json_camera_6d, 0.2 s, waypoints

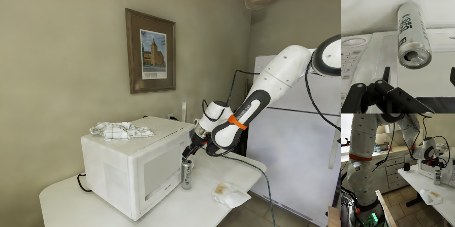R 92 231 870, -36 80 48, -63 18 -76, 87. Camera 608, -1 -97 -23
{"arm": {"position": [0.092, 0.231, 0.870], "rotation": [0.693, 0.574, -0.436, -0.626, 0.180, -0.758], "gripper": 0.087}}

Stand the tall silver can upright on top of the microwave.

{"arm": {"position": [0.095, 0.235, 0.864], "rotation": [0.699, 0.571, -0.430, -0.620, 0.185, -0.762], "gripper": 0.088}}
